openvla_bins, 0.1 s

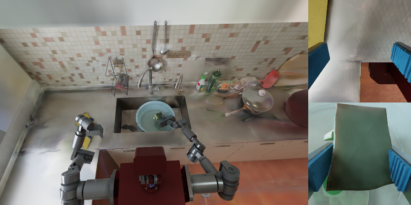R 64 149 1493, -32 -9 94, 89 -36 27, 56. L -423 253 1180, 1 54 84, 100 -7 3, 74. Camera 1413, 1 -56 -83

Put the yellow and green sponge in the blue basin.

128 128 128 128 128 128 141 128 128 128 128 128 128 255
